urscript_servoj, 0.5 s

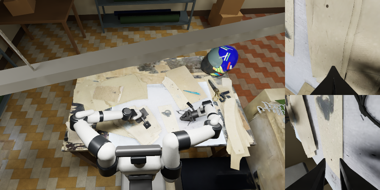R joints -52 60 -66 -61 64 54 -77, 355 -324 47, -4 83 -56, 3 -56 -83, 21. L joints -70 40 -89 -116 -22 13 -45, 359 -35 81, 17 -31 -93, -47 81 -36, 0. Camera -160 -24 1204, 54 0 -84, -4 -100 -2
servoj([-0.9028, 1.0511, -1.1550, -1.0691, 1.1149, 0.9431, -1.3450]) # right
rq_move(196) # right
servoj([-1.2183, 0.6898, -1.5610, -2.0295, -0.3899, 0.2305, -0.7848]) # left
rq_move(255) # left

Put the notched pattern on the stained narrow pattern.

servoj([-0.9428, 1.0913, -1.1818, -1.1506, 1.1871, 0.9837, -1.2863]) # right
rq_move(193) # right
